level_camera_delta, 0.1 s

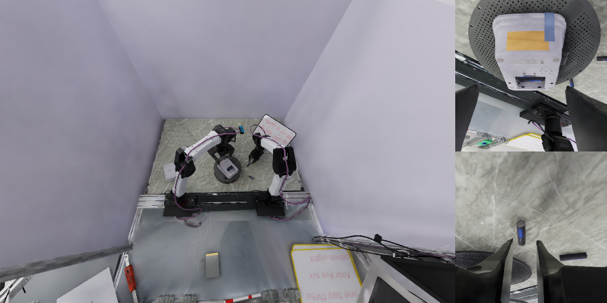R 220 933 453, -2 100 -4, 74 -1 -67, 24. L 2 799 402, -3 100 -1, 77 3 63, 96. Camera 972, 3 87 50, 100 -3 0

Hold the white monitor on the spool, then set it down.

R499500499500500500499 L500501508503498500501
